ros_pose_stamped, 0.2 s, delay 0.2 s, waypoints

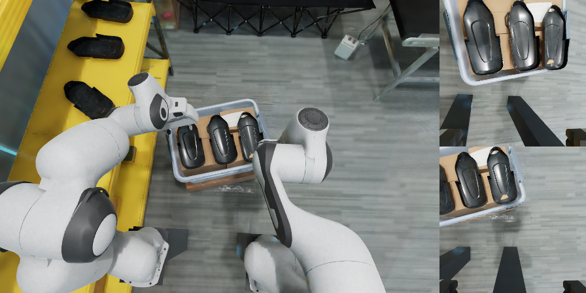R 323 -254 343, -2 -2 -100, 0 -100 2, 78. L 440 135 251, -16 -30 -94, 15 -95 28, 78. Camera 72 -49 1120, 33 2 -94, 6 -100 0
right_pose: {position: {x: 0.3228, y: -0.2539, z: 0.3425}, orientation: {x: 1.000, y: 0.001, z: -0.009, w: 0.009}}
right_gripper: {position: 0.0780}
left_pose: {position: {x: 0.4397, y: 0.1350, z: 0.2515}, orientation: {x: 0.983, y: 0.061, z: -0.089, w: 0.146}}
left_gripper: {position: 0.0779}

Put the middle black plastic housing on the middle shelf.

left_pose: {position: {x: 0.4939, y: 0.0777, z: 0.1432}, orientation: {x: 0.976, y: 0.120, z: -0.112, w: 0.143}}
